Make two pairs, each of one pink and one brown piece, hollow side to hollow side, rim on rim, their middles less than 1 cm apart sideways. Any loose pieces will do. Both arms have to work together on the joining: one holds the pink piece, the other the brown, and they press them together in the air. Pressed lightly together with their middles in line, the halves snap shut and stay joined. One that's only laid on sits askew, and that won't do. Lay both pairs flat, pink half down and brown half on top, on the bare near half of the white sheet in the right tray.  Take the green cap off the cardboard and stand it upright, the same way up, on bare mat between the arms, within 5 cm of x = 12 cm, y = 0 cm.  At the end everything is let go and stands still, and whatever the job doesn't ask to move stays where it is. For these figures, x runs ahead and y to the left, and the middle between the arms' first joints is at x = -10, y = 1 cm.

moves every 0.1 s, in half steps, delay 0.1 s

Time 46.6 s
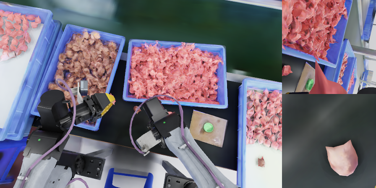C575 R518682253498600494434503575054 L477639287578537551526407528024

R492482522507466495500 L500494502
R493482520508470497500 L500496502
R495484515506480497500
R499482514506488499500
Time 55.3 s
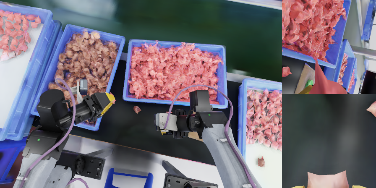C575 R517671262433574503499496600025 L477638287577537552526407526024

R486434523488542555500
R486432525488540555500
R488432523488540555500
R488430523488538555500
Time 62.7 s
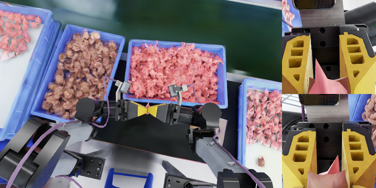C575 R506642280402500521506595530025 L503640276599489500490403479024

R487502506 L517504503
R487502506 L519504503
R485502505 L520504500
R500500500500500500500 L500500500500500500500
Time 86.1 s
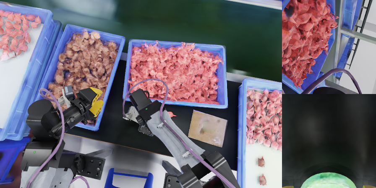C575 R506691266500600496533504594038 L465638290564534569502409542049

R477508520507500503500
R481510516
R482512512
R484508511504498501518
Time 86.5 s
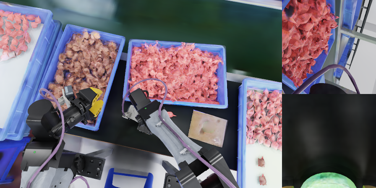C575 R505693267499600497533503594038 L465638290564534569502409542049

R485506509504498501518
R487504506502498502512
R487504505
R488504502
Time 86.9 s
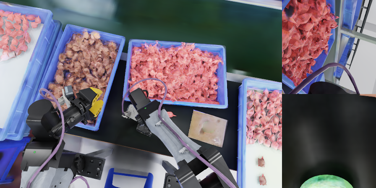C575 R504693268498600498533502594056 L465638290564534569502409542049

R488504502
R488502502
R491502504
R491502504
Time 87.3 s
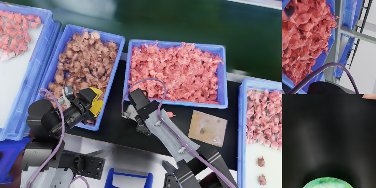C575 R504693268499600498533502594056 L465638290564534569502409542049

R492502503
R492502503
R492502503
R492500503
R492500503
R492492503
R492480503
R492462503
R495442505
R497424505
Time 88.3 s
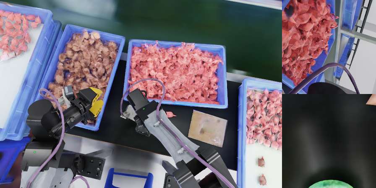C575 R503693268498600498532502595056 L465638290564534569502409542049

R500414500
R503416495
R505422493
R507438493
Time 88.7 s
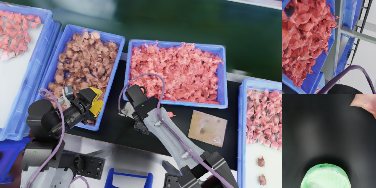C575 R502686269498600498532502595056 L465638290564534569502409542049

R507454493
R505460493
R504462497
R502462500
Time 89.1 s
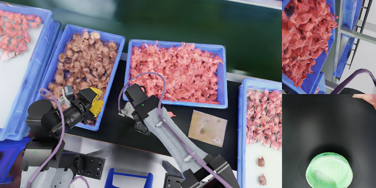C575 R502684268499600497532503595056 L465638290564534569502409542049

R502462500
R500466502
R502478500
R502492500
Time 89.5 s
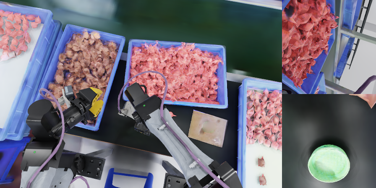C575 R502679269498600499532502595056 L465638290564534569502409542049

R504502497
hold
hold
hold
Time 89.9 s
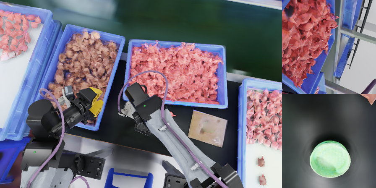C575 R502678268498600498532502595056 L465638290564534569502409542049

hold
hold
hold
hold
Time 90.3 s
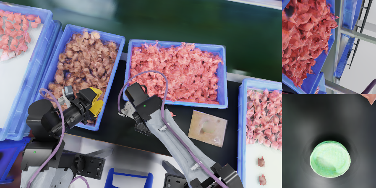C575 R502678268498600498532502595056 L465638290564534569502409542049

hold
hold
hold
hold
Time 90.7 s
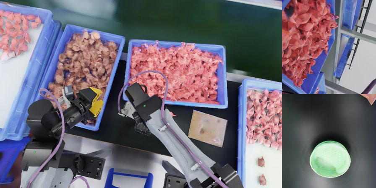C575 R502678268498600498532502595056 L465638290564534569502409542049

hold
hold
hold
hold
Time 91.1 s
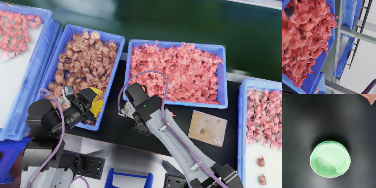C575 R502678268498600498532502595056 L465638290564534569502409542049

done
